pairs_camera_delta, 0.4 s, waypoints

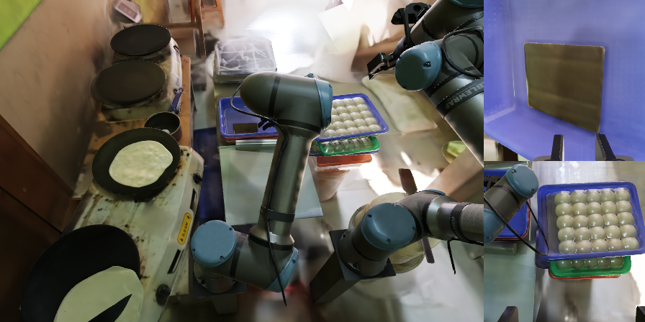R 415 -248 790, -1 18 98, 99 -10 3, 88. L 97 -164 1284, -64 52 57, 76 33 56, 28. Camera 1013, 0 -61 -80

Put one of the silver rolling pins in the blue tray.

L: position x=+3 y=-6 z=-6 rotation rx=+0.3 ry=+0.1 rz=+0.0 grip=-1
